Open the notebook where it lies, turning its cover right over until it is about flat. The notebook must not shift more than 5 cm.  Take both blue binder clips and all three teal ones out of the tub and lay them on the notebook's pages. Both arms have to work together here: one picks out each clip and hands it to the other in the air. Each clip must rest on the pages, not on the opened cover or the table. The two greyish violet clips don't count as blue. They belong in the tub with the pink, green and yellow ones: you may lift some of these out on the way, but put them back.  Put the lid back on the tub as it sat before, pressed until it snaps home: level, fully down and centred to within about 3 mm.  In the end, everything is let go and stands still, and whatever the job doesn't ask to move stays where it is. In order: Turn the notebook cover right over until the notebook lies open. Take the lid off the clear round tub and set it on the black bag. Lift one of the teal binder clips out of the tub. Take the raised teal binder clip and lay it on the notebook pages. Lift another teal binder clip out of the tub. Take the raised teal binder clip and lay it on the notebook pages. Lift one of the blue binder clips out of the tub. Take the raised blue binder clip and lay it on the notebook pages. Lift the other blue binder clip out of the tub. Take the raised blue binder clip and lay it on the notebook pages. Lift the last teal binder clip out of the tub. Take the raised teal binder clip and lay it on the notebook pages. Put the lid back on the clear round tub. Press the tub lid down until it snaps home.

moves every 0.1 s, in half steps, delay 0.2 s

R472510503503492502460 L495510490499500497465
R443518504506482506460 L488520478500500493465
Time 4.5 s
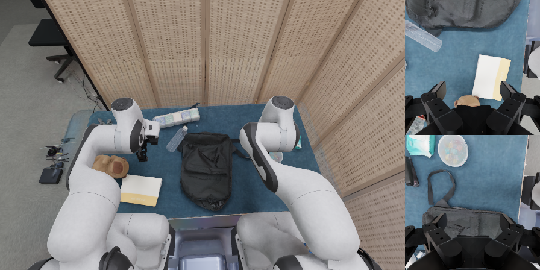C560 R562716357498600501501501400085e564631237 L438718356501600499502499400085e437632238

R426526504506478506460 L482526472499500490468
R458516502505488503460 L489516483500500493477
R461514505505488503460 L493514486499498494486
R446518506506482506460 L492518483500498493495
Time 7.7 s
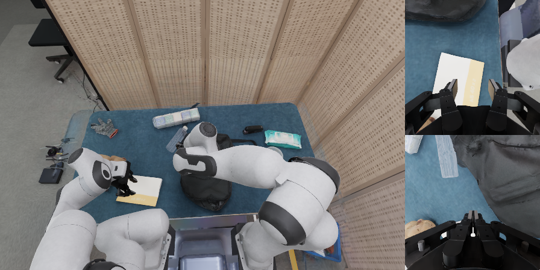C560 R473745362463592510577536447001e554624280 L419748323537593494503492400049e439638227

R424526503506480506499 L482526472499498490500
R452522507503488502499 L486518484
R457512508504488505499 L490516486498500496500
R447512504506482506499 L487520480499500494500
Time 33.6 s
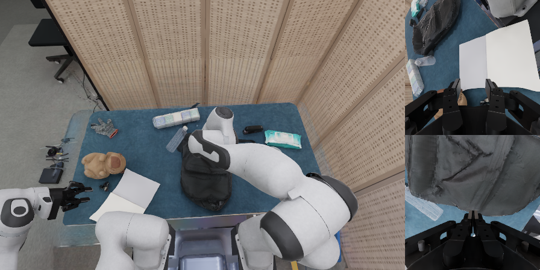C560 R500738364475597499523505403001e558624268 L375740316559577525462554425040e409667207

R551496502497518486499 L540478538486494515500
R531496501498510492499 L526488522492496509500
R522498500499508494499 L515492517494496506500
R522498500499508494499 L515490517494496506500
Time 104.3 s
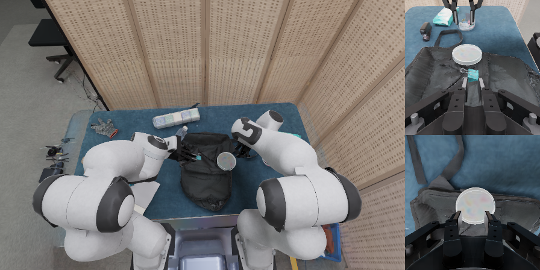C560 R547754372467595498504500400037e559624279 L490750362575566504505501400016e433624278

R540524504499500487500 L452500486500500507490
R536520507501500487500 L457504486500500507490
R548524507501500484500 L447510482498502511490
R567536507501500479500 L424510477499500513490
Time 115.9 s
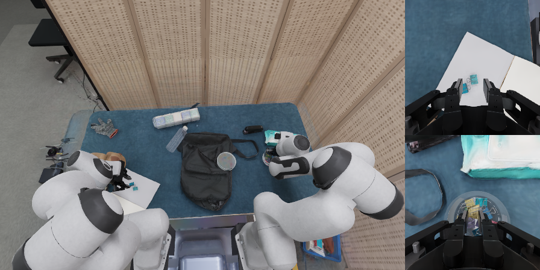C560 R601777380493595530599509494017e602636290 L406765335534594501505500400034e431625261

R492500497500464500490
R494498498499464502490
R498500499499464502490
R497498498499464502490
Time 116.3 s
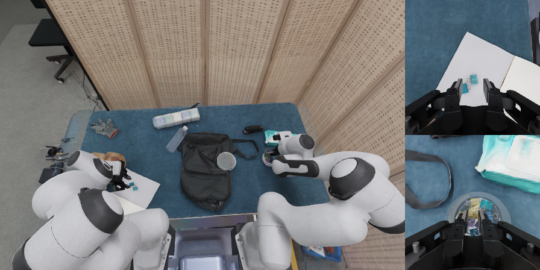C560 R600777379485595527597509520017e611641283 L406765335534594501505500400034e431625261

R495498497500464500490
R495498497500464500490
R497498498500464500490
R497498498499464502490
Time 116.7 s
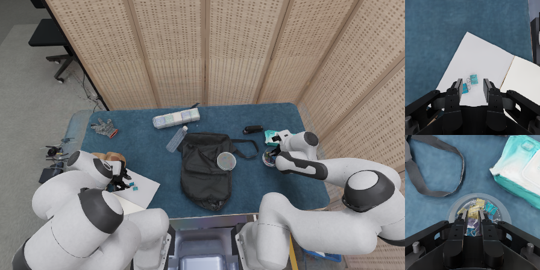C560 R599777379478595523588509546017e620647277 L406765335534594501505500400034e431625261

R497500498498464499490
R495500497498464499490
R493508500500478500490
R493514503499494502490
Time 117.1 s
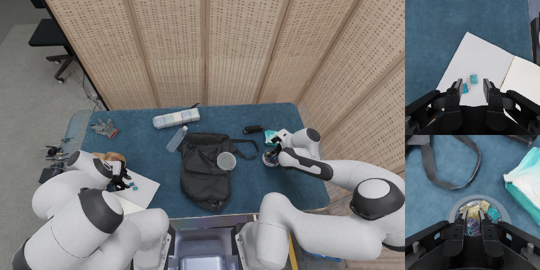C560 R598777379474595516573509568017e625652274 L406765335534594501505500400034e431625261

R494518501
R495514504500498500490
R496512502
R497514501
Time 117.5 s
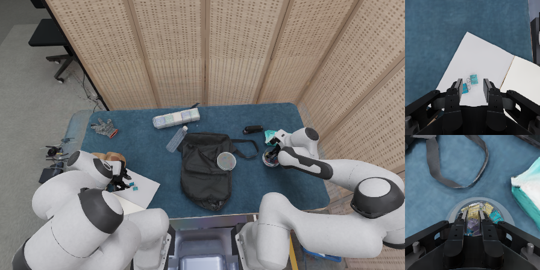C560 R596780379472595515571510570017e627655276 L406765335534594501505500400034e431625261

R496512502500498500490
R498506503
hold
hold
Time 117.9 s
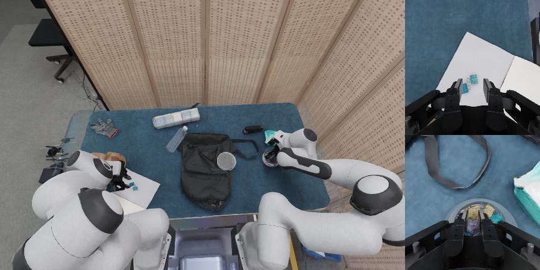C560 R596782380472595515570510571017e627656278 L406765335534594501505500400034e431625261

hold
hold
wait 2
R501500498500500500514
R500498500500500500507
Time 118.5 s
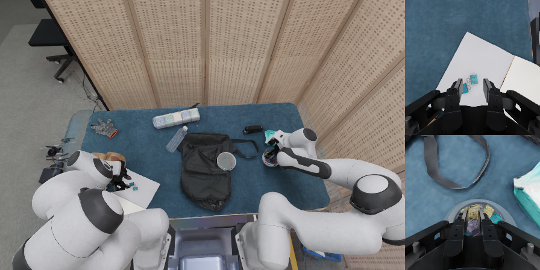C560 R596782380472595514570510571017e627656278 L406765335534594501505500400034e431625261

R500498500500500500507
hold
hold
hold
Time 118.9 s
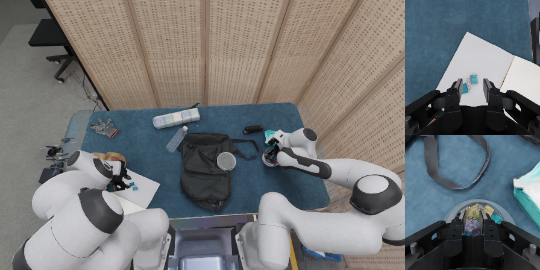C560 R596782380472595514570510571024e627656277 L406765335534594501505500400034e431625261

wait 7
R501494498
R504488498
R506482494
R507482493
R503490495
hold
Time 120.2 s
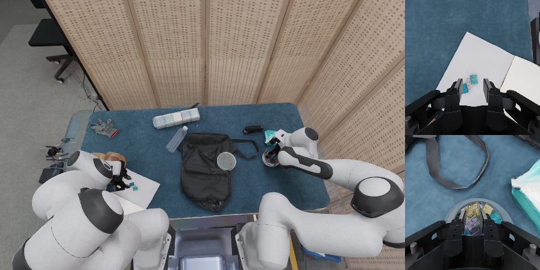C560 R597779379472595515570510570024e627655276 L406765335534594501505500400034e431625261

hold
hold
hold
R507500500499506487489
R516500501496516476489
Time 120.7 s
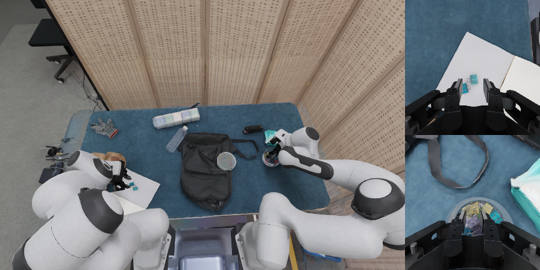C560 R597779379472595515570510571024e624652277 L406765335534594501505500400034e431625261

R515498503496520469492
R512500503495518471500
R516504501496520473500
R519504500496520473500
